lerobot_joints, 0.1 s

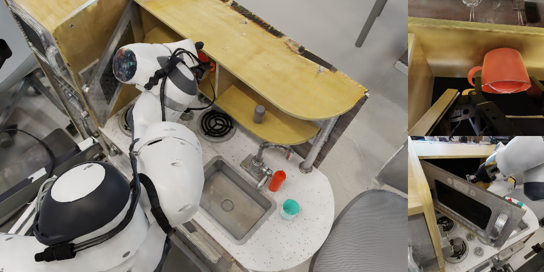R joints -55 69 67 -113 -131 145 77, 709 126 284, 70 13 -70, -18 98 1, 57. Camera 236 -397 1149, 33 35 -88, 72 -69 0
{"j1.pos": -55.3, "j2.pos": 68.7, "j3.pos": 66.8, "j4.pos": -112.5, "j5.pos": -130.5, "j6.pos": 144.7, "j7.pos": 77.2, "grip.pos": 65}

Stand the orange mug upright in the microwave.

{"j1.pos": -55.5, "j2.pos": 68.5, "j3.pos": 66.9, "j4.pos": -112.7, "j5.pos": -130.7, "j6.pos": 144.7, "j7.pos": 77.4, "grip.pos": 19}
